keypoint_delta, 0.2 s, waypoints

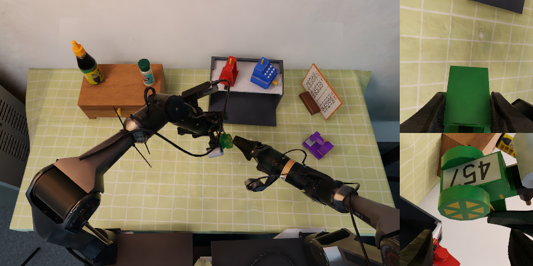R 108 690 275, -73 26 63, -48 -85 -21, 54. L 32 685 314, 51 85 14, 85 -52 8, 30. Camera 861, -1 91 40, 100 1 0

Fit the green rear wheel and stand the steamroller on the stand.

R520490487517523496513511520 L501525477497495510551467519
